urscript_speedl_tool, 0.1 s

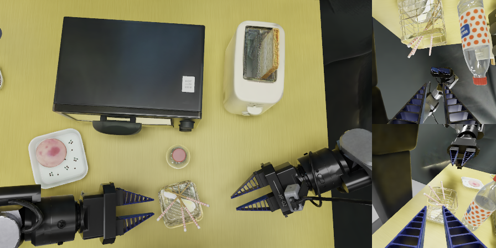R 146 692 -78, -89 21 -40, -43 -15 89, 29. L -56 670 -85, 89 46 7, -3 -10 99, 29. Camera 872, 4 99 15, 100 -4 0

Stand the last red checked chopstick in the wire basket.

halt
